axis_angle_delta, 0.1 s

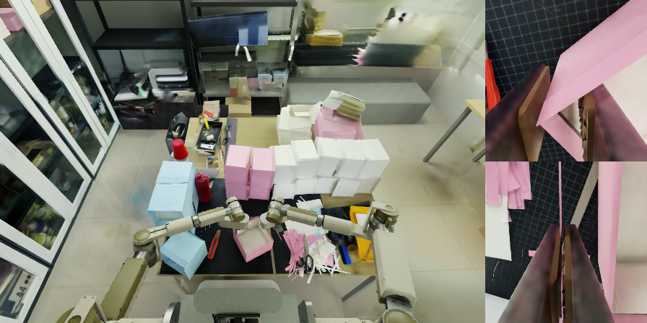R 502 -172 138, 9 -7 -99, -36 93 -10, 1. L 503 36 82, 0 0 -100, -15 -99 0, 16. Camera -59 -9 1301, 65 0 -76, 0 -100 0

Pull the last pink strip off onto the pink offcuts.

right position: -3.3 -7.7 -6.5; rotation: -0.65 -0.08 -0.75 10.5; gripper: 0.0
left gripper: 1.3
